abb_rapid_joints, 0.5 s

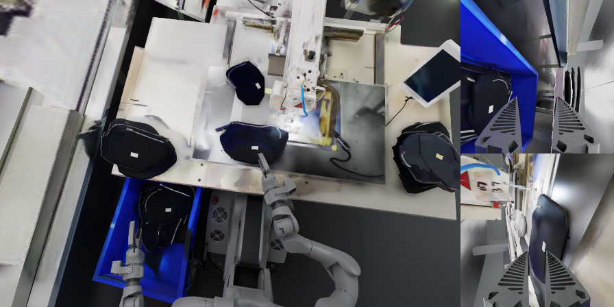R joints -57 -39 -57 -138 110 49 -58, 583 21 533, 84 35 -41, -37 -16 -91, 36. L joints 154 -8 -54 -122 -128 32 0, 190 572 393, 88 29 -38, 36 12 93, 84. Camera 289 110 1719, 24 5 -97, 15 -99 -1
T_ROB_R: MoveAbsJ [-57.3,-39.0,-57.4,-138.2,110.1,49.0,-58.0], vmax, fine, tool0;
T_ROB_R: g_MoveTo 36.0;
T_ROB_L: MoveAbsJ [153.8,-7.9,-53.9,-122.4,-128.0,32.2,0.1], vmax, fine, tool0;
T_ROB_L: g_MoveTo 83.5;

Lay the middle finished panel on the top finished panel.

T_ROB_R: MoveAbsJ [-53.4,-39.1,-60.0,-137.1,112.2,51.4,-57.6], vmax, fine, tool0;
T_ROB_R: g_MoveTo 36.8;
T_ROB_L: g_MoveTo 85.2;
